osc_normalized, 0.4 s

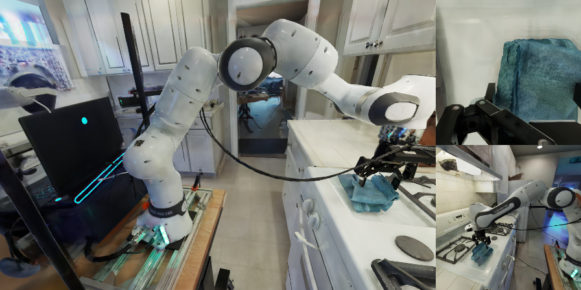R 680 167 37, -4 0 -100, -100 -4 4, 86. Camera 314 -424 431, -25 89 -39, 97 25 -7

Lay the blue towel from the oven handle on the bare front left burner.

[0.000, 0.000, 0.000, 0.000, 0.000, 0.000, -1.00]
